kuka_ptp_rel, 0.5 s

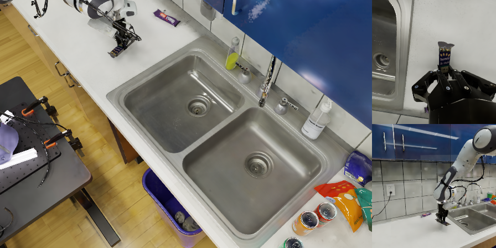R joints 14 38 -3 -108 1 145 -7, 614 123 58, -1 -2 -100, -28 96 -1, 28. Camera 165 -863 1118, 33 40 -86, 77 -64 0

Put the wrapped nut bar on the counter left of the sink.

PTP_REL {A1 0.58, A2 3.14, A3 0.35, A4 1.55, A5 0.10, A6 1.62, A7 0.64}
GRIP(0.1)
